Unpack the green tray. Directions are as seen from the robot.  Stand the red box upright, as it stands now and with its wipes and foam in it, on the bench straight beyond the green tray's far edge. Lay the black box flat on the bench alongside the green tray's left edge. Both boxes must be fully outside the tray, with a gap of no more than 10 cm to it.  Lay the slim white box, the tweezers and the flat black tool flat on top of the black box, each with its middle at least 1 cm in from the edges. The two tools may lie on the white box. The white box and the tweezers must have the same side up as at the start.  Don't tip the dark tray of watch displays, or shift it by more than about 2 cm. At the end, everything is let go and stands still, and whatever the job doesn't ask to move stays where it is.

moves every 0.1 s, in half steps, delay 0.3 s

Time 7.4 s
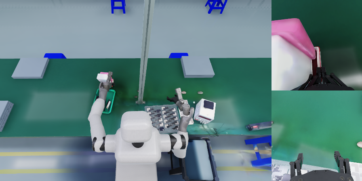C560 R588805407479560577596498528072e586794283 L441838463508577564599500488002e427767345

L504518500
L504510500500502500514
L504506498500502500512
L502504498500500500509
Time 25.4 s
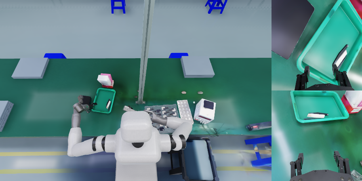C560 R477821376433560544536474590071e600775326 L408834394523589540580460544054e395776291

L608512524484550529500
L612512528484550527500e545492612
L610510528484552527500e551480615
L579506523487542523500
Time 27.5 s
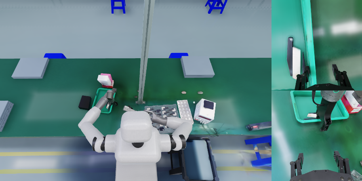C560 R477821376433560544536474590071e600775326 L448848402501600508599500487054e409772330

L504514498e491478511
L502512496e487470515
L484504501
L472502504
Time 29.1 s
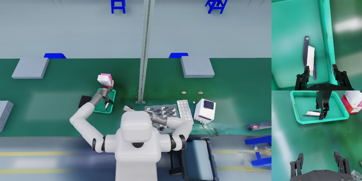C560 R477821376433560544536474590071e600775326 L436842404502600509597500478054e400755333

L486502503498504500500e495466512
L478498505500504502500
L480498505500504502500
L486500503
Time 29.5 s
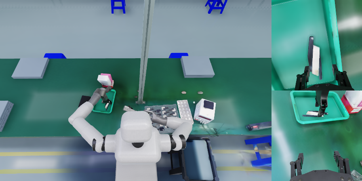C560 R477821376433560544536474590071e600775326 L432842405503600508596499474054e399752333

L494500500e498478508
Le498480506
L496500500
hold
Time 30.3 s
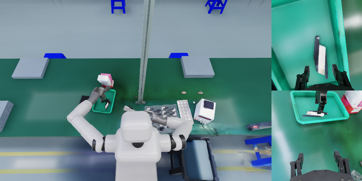C560 R477821376433560544536474590071e600775326 L429842406502600508596500472054e398747335

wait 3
L504522506500510500500
L507546510500516500500
L506544502498510498500
L500530494
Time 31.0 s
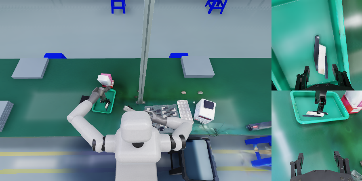C560 R477821376433560544536474590071e600775326 L429843407502600509595501469054e399748335

L498518496e505484512
L500514496e505480514
L492506502
L496504502
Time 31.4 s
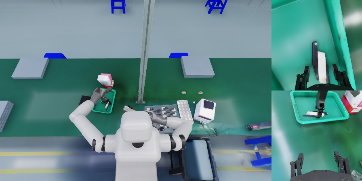C560 R477821376433560544536474590071e600775326 L431850407504600508594499465054e401748337

L498504500500500502460
L500504498500500502460
L502504498500500500460
L502502498500500500467
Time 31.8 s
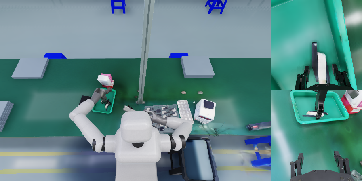C560 R477821376433560544536474590071e600775326 L430851407503600508594500465042e402746339

L502502498500500500467
L500502498500500500467
L500472498
L500442498
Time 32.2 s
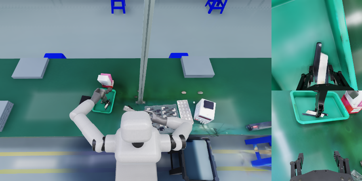C560 R477821376433560544536474590071e600775326 L430851407503600508594500465034e402746339

L498420508e482448497
L498418508e484444499
L492450508
L494480506
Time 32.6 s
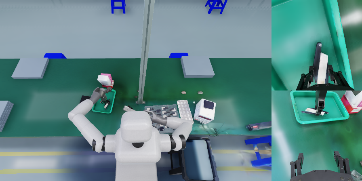C560 R477821376433560544536474590071e600775326 L431842406504600507594499465034e400743338

L496496500
L496496502
L496496502
L496496502
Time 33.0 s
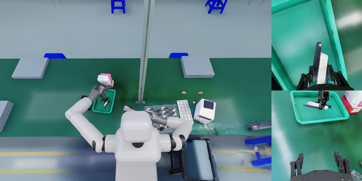C560 R477821376433560544536474590071e600775326 L431837407503600508594500465034e398738338

L496496502
hold
hold
hold
hold
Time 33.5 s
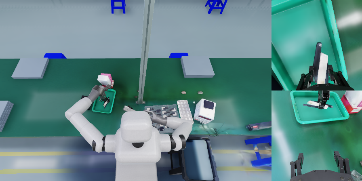C560 R477821376433560544536474590071e600775326 L430836407503600508594500465034e398738337

L478500501500496500490
L458498502500492500490
L424496504500486500490
L404496506500482500490e485480487
L390496506500480500490e487478489
L388494508500482502490
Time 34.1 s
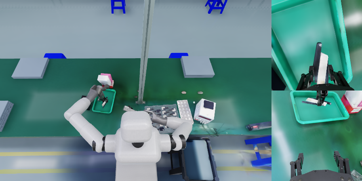C560 R477821376433560544536474590071e600775326 L422836407503600508595500469034e396737336

L390494508500480500490
L392496506500480500490
L392496506500480502490
L392496508500480500490
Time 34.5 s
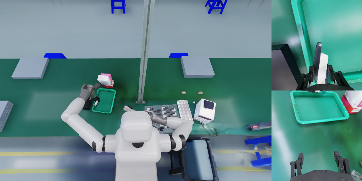C560 R477821376433560544536474590071e600775326 L403835408502600508598500480034e395734334

L406504509502482500490
L416514505500484502490
L454526499498492502490
L484528499
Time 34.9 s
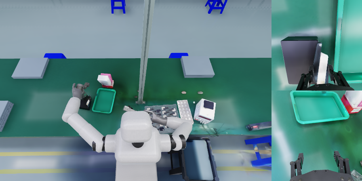C560 R477821376433560544536474590071e600775326 L379834410501600509600499496034e396735336

L502526498
L504520500
L502512500500500498515
L504506500500500498515
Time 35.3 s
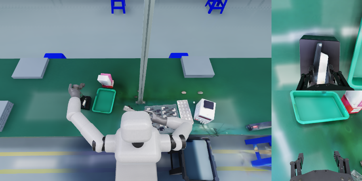C560 R477821376433560544536474590071e600775326 L373838410499600509600501499034e399738339

L500502498500500500513
hold
hold
hold
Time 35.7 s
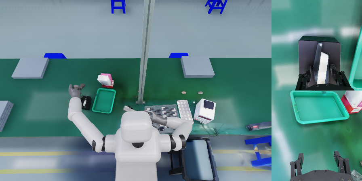C560 R477821376433560544536474590071e600775326 L373840410500600509600500500048e400740339

hold
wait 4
L502460492508504500524
L501420484516508499524
L501404476526514496515
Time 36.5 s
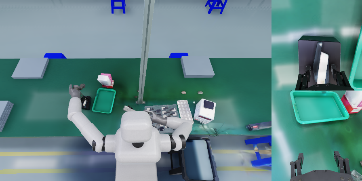C560 R477821376433560544536474590071e600775326 L374840410500600509600500500048e397737335

L508416471532520496500
L507452480522512497500
L508482496508502498500
L504496502
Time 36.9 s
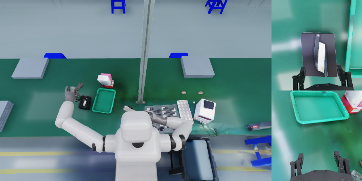C560 R477821376433560544536474590071e600775326 L373824405502597524600501490071e387730322

hold
hold
hold
hold
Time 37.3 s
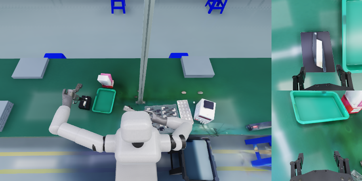C560 R477821376433560544536474590071e600775326 L374822404503596527599500489071e383729314

hold
hold
hold
hold
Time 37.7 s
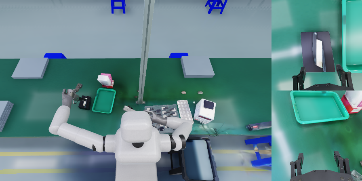C560 R477821376433560544536474590071e600775326 L374822404503596527599500489071e383729314

hold
hold
hold
hold
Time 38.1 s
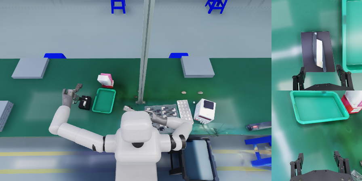C560 R477821376433560544536474590071e600775326 L374822404503596527599500489071e383729314

hold
hold
hold
hold
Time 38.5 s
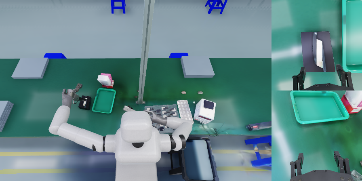C560 R477821376433560544536474590071e600775326 L374822404503596527599500489071e383729314

done
